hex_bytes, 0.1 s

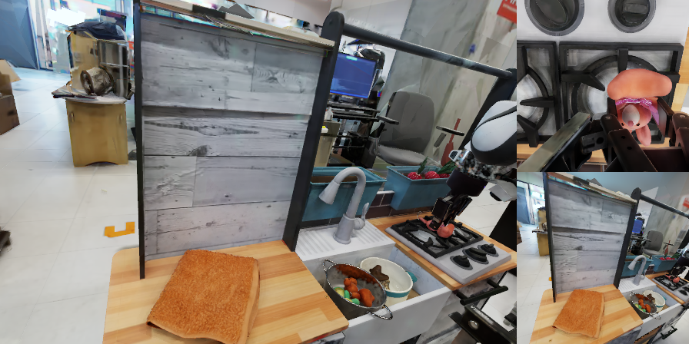R 565 327 599, -6 100 6, -87 -2 -50, 41. Camera 514, 6 38 92, 99 -15 0

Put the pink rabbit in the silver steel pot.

80C8BA8107FE80A800FD5
